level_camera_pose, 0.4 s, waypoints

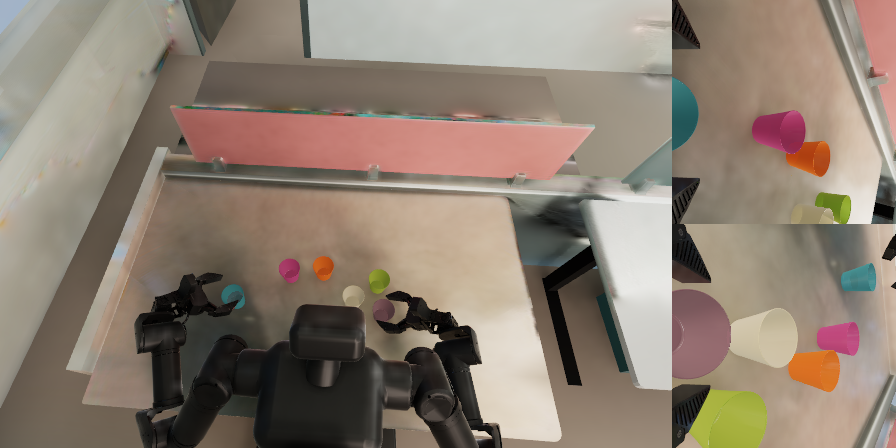R 174 1262 376, -74 59 32, 40 0 92, 93. L -354 1219 437, 65 58 49, 60 0 -80, 108. Camera 1341, 1 87 50, 100 -1 0
R544816344426559532540500592093 L412805359565558549560500420108

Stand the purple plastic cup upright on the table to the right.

R543816344426559532540500592076 L412805359565559548560500420108
